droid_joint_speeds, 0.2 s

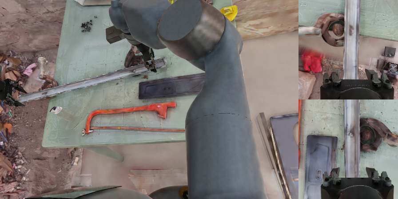R joints 23 92 -89 42 34 -30 -59, 590 17 47, 1 0 -100, 99 13 1, 65. L joints -28 -43 118 -33 -44 -17 58, 512 606 47, 0 -1 -100, -99 -13 1, 63. Camera 93 -213 859, 38 27 -88, 0 -96 -29

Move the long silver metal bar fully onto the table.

[-0.09, 0.00, 0.13, -0.06, -0.19, 0.00, -0.04, 0.38, 0.09, -0.04, -0.02, 0.08, -0.03, -0.02, -0.01, 0.38]
